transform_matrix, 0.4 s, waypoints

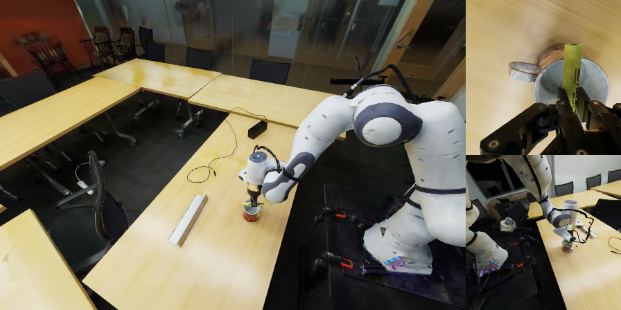R 549 -91 111, 0 0 -100, -24 97 0, 15. Camera 494 433 978, 21 -68 -70, -96 -28 -1
matrix: -0.971 -0.241 -0.004 0.549 -0.241 0.971 0.003 -0.091 0.003 0.004 -1.000 0.111; gripper: 0.015

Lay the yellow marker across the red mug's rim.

matrix: -0.970 -0.245 -0.005 0.550 -0.245 0.970 0.001 -0.089 0.005 0.003 -1.000 0.110; gripper: 0.000
